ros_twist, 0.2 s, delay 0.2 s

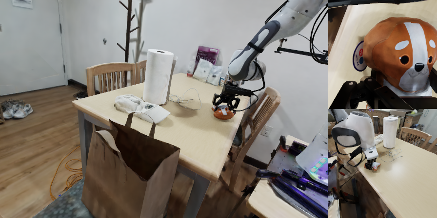R 454 -88 23, 0 0 -100, 77 64 0, 74. Camera 128 815 390, 59 -69 -42, -70 -69 16

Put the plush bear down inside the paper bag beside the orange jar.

twist: {linear: {x: -0.009, y: 0.001, z: 0.012}, angular: {x: 0.02, y: 0.04, z: 0.00}}
gripper: {position: 0.034}
